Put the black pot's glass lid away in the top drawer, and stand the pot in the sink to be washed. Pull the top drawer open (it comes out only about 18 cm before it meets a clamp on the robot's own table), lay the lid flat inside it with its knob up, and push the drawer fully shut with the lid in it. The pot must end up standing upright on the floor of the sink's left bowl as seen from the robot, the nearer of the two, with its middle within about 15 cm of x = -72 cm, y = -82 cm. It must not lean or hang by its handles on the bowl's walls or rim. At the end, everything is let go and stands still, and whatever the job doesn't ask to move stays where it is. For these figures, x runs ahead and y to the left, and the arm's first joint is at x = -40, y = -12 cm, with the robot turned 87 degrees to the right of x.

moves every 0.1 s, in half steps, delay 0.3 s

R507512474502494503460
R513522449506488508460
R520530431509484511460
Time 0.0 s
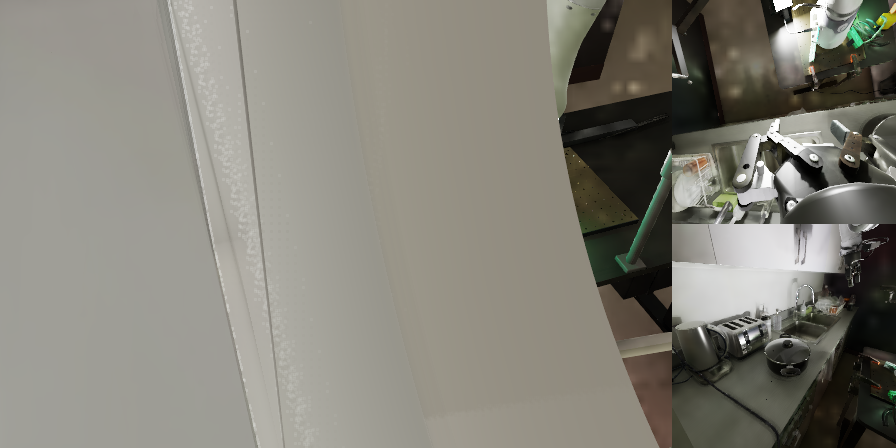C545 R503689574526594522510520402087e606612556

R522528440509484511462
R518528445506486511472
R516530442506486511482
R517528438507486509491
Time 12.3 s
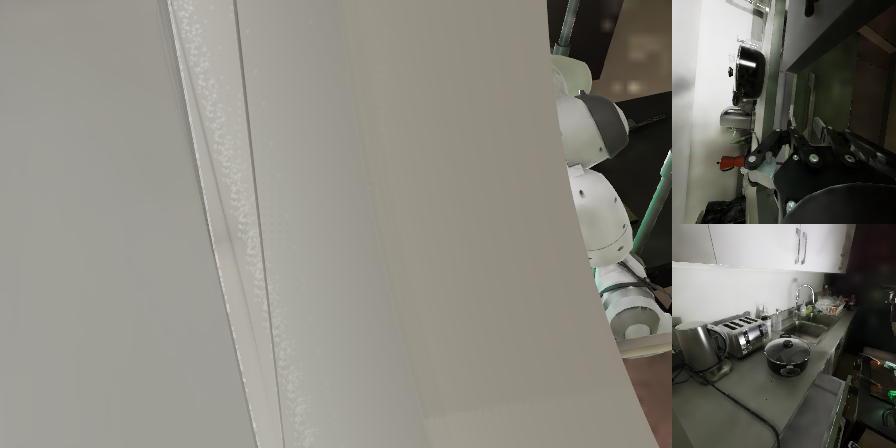C545 R582795454405531505531592526037e593670475

R441432513533478500535
R433440515532478498525
R428444516532478498517
R430442517532480498507
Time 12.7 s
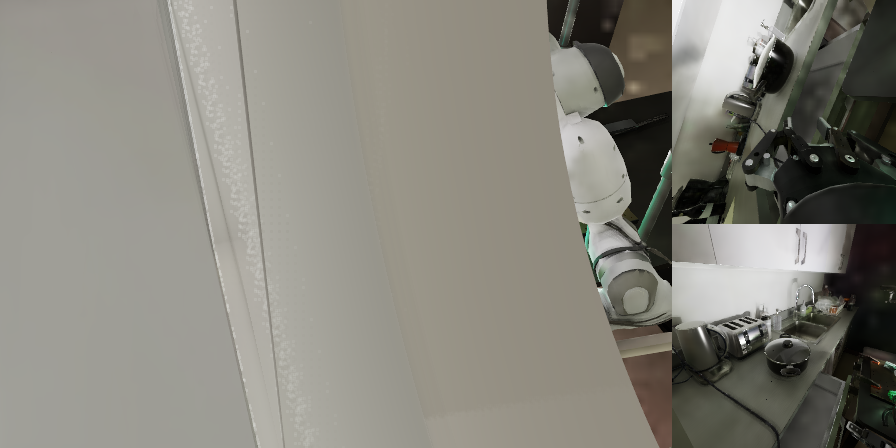C545 R574777456404530498525582552058e588652484

R433440515531480501500
R433440515533478500500
R432446517530478499500
R432452517529480498500
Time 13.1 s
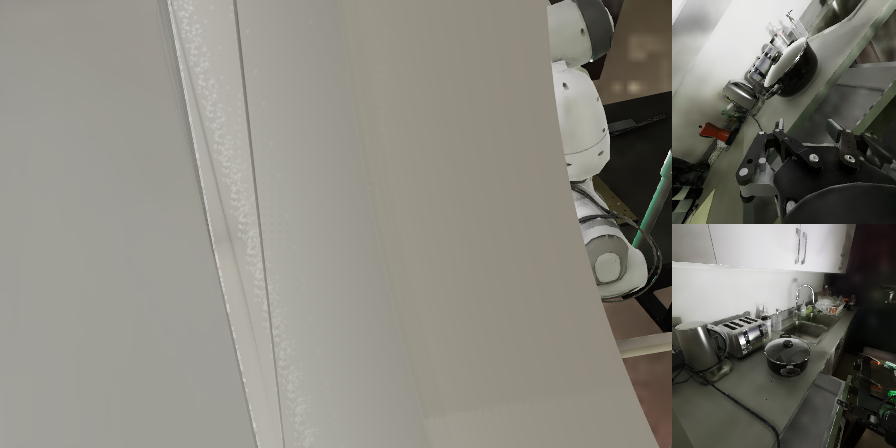C545 R559765459405531492516567572074e584636498

R437460517527482499500
R440466514524484499500
R438472515523484500500
R437474517523484500500
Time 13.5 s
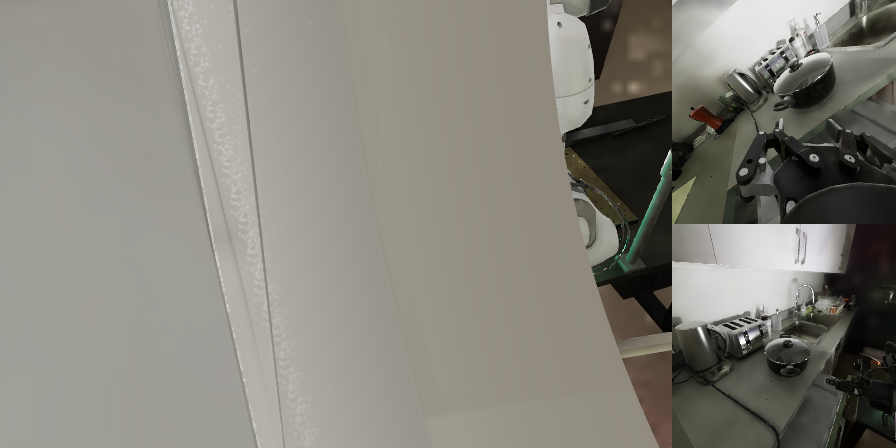C545 R546755462407534486505549587074e585623514

R437478517523486500500
R437480517523486500500
R434484516523486500500
R432488517520486500500
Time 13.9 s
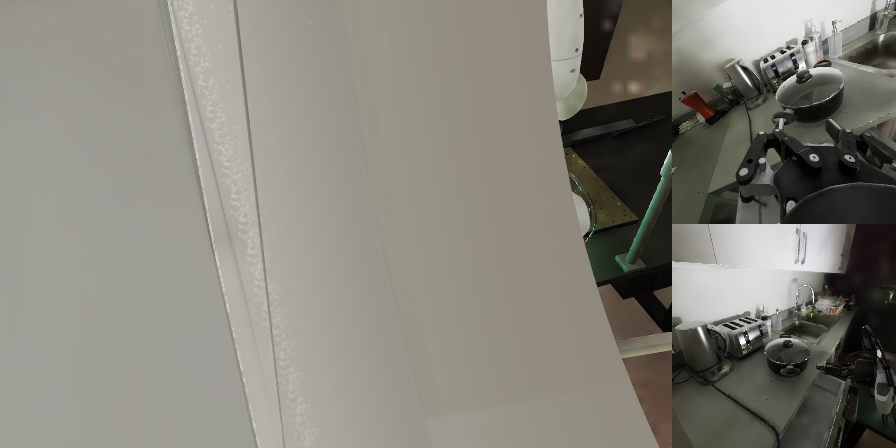C545 R533750465409536482495534594074e588617525

R432490517520486500500
R434490516520486500500
R440490514519488498500
R450492511517488499500
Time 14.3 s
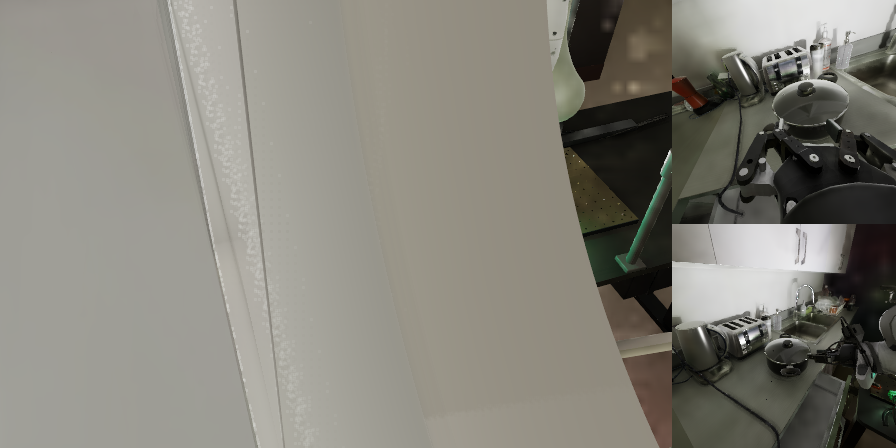C545 R519747468410539479486519597074e589615531

R462494510513490500500
R478496507506496501500
R482498506506496501500
R484496505507494499500
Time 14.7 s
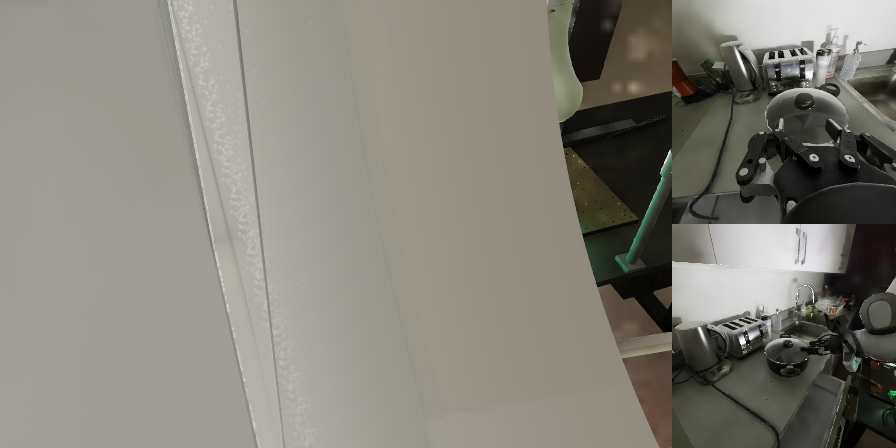C545 R508745470412542477479508597074e587615534

R479498509507496499500
R481496505506496498500
R487498503506496501500
R487500505504496499500
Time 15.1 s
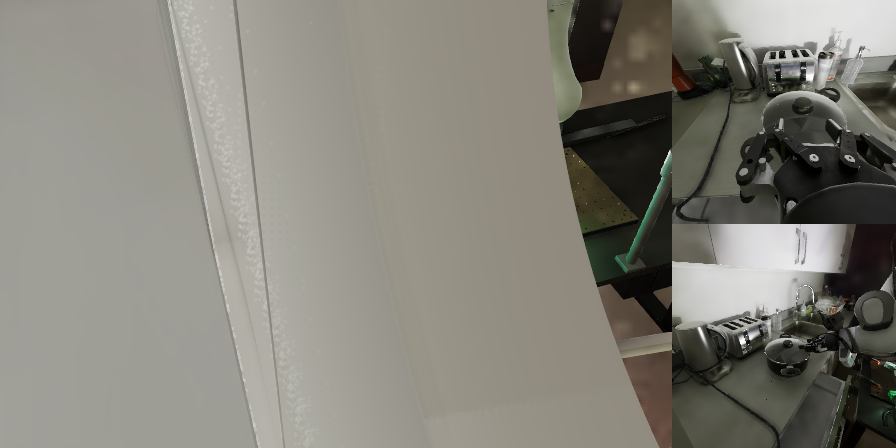C545 R504745471413543477476504597074e586615535

R485498507504498499500
R488500504504496499500
R492500503
R498502504
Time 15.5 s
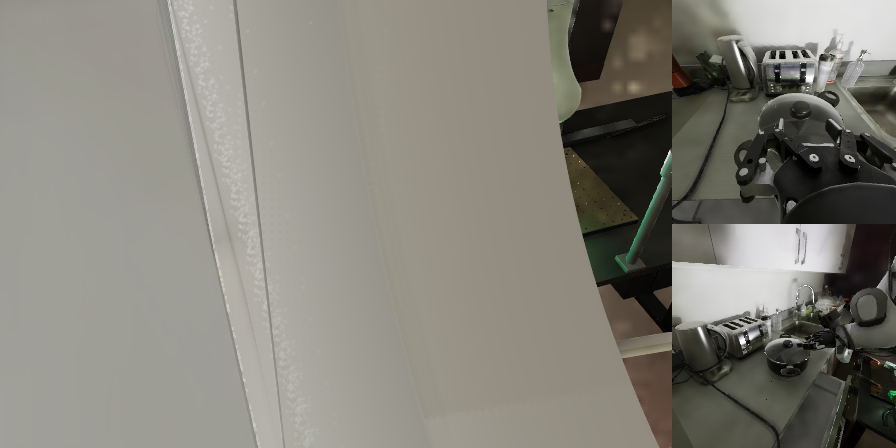C545 R501744472413544476474501597074e586615536

hold
hold
hold
R476512496497500515500
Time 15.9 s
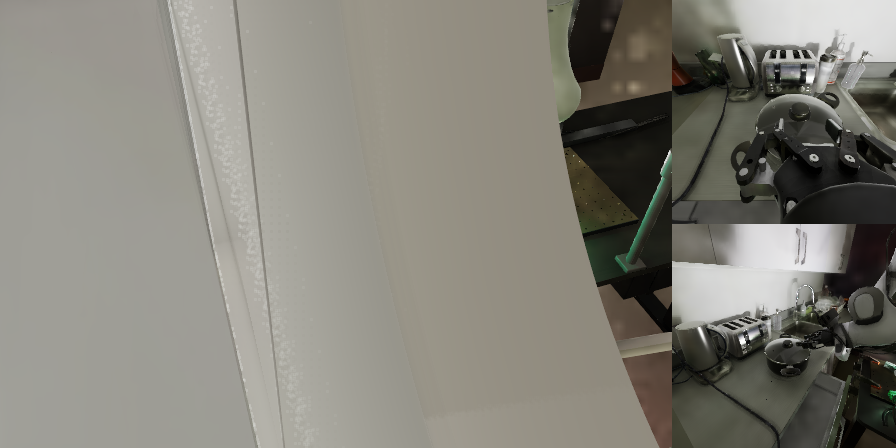C545 R500744472413544476473500596074e582616534

R451522493493500531500
R439538487490500539500
R439536484490500536500
R440522486493500526500
R445522485495500514500
R460512488498500504460
